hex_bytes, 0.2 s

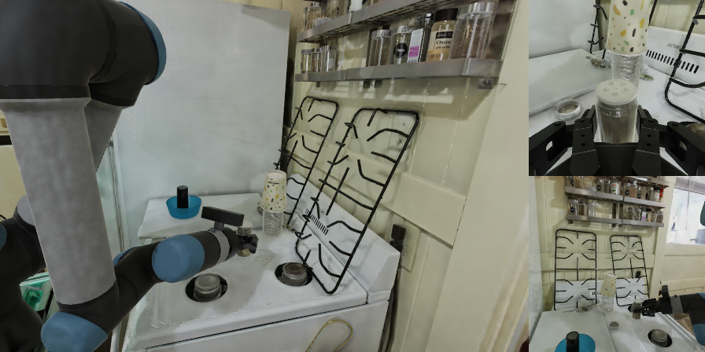R -36 384 651, 36 34 87, 92 0 -38, 40. Camera 478, 1 31 95, 100 -5 0

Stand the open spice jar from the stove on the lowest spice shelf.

A378768007007FA861FFC
